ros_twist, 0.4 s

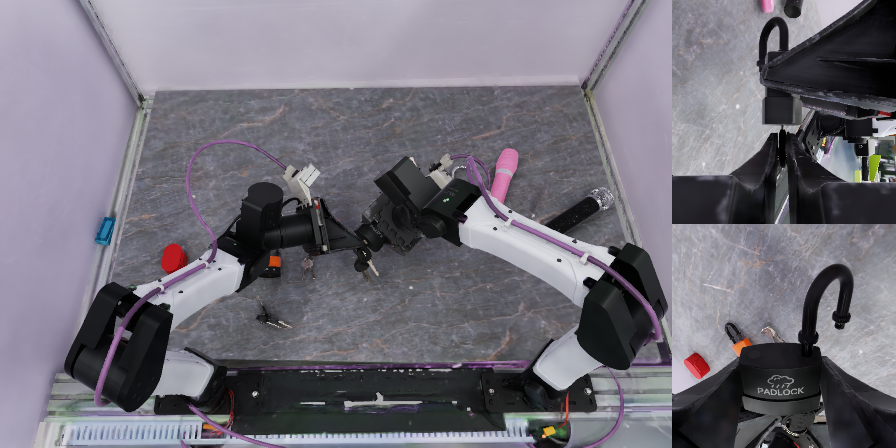R 276 -19 149, 49 21 -85, -56 -67 -49, 53. L 247 28 156, 32 -90 -31, -35 -42 84, 5. Camera -160 37 979, 47 3 -88, 0 -100 -3

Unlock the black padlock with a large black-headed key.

right_twist: {linear: {x: -0.027, y: 0.041, z: 0.007}, angular: {x: 0.19, y: 0.11, z: 0.13}}
right_gripper: {position: 0.040}
left_twist: {linear: {x: 0.012, y: -0.001, z: 0.015}, angular: {x: -0.03, y: -0.05, z: 0.04}}
left_gripper: {position: 0.000}
